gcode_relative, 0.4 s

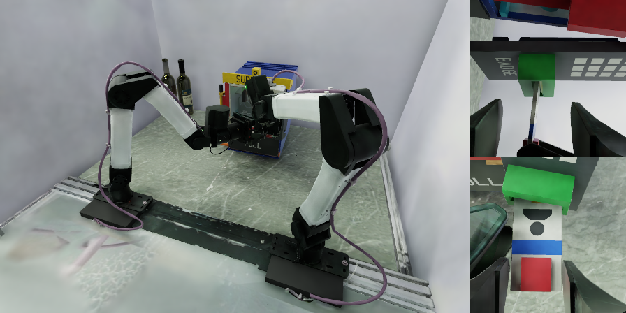R 315 -110 193, 84 2 -54, 2 -100 1, 33. L 343 -74 183, 87 -49 -12, 13 -1 99, 45. Camera -447 -266 627, 77 29 -58, 35 -94 0

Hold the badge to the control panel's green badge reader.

T1 G91 G1 X0.0 Y0.0 Z0.0 A0.0 B0.0 C0.0 S0.0
T2 G91 G1 X9.6 Y-5.5 Z-1.5 A0.1 B-0.1 C0.0 S45.1
